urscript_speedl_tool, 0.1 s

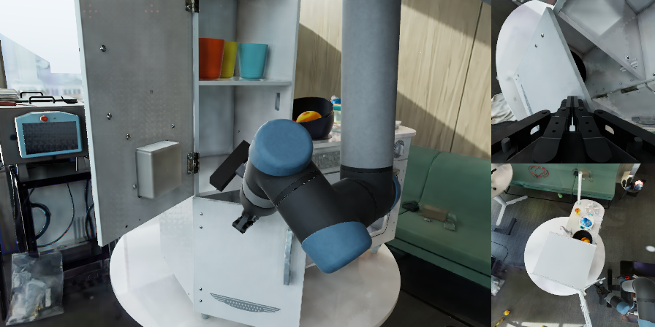R 25 287 619, -8 67 74, 58 -57 58, 1. Camera 638, 1 28 96, 100 -3 0

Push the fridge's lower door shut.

speedl(in_tool([-0.015, 0.038, 0.037, 0.03, 0.12, -0.09]), a=5)
rq_move(255)
